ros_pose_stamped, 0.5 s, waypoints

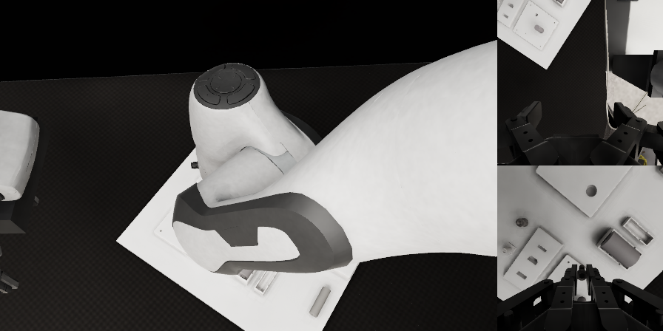R 459 21 90, 1 0 -100, -100 -8 -1, 12. L 327 246 322, 0 -1 -100, -100 0 0, 85. Camera 156 5 771, 50 -1 -87, -2 -100 0
right_pose: {position: {x: 0.4592, y: 0.0211, z: 0.0900}, orientation: {x: -0.735, y: 0.678, z: -0.005, w: 0.002}}
right_gripper: {position: 0.0116}
left_pose: {position: {x: 0.3270, y: 0.2457, z: 0.3215}, orientation: {x: 0.708, y: -0.706, z: 0.004, w: 0.007}}
left_gripper: {position: 0.0850}

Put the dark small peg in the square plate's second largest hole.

right_pose: {position: {x: 0.4655, y: 0.0505, z: 0.0723}, orientation: {x: -0.739, y: 0.674, z: 0.001, w: 0.002}}
right_gripper: {position: 0.0000}
